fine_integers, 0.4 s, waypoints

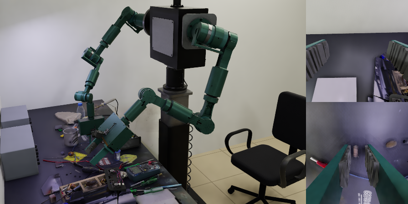R 404 -254 18, 0 0 -100, 100 4 0, 20. L 567 451 343, 76 -1 -65, -3 -100 -1, 80. Base. Camera 773 1423 900, -39 -85 -34, -91 42 0
40380,-25413,1842,21736,22625,16,2002,56666,45124,34251,28515,-430,13163,8000,0,0,0

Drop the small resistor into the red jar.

40380,-25413,1842,21711,22669,54,0,56684,45095,34261,28544,-425,13137,8000,-3,-2,-2
